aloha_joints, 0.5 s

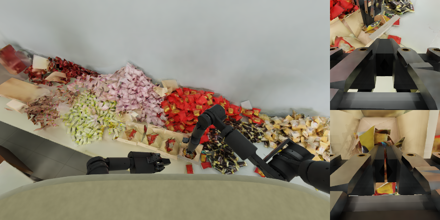R joints -59 89 51 -70 18 89 -35, 477 -149 63, 9 3 -100, 94 -34 7, 2. L joints -78 -90 145 -112 -7 58 21, 371 -15 153, 25 -72 -64, -94 -33 0, 0. Torso joints 268. Base. Camera 119 -1 865, 64 -1 -77, 0 -100 1
[-1.368, -1.568, 2.538, -1.957, -0.120, 1.006, 0.372, 0.00, -1.025, 1.558, 0.894, -1.216, 0.318, 1.557, -0.606, 0.03, 0.268, 0.000, 0.000, 0.000]

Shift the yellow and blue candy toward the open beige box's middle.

[-1.368, -1.568, 2.538, -1.957, -0.120, 1.006, 0.372, 0.00, -1.030, 1.558, 0.890, -1.226, 0.317, 1.560, -0.601, 0.06, 0.268, 0.000, 0.000, 0.000]
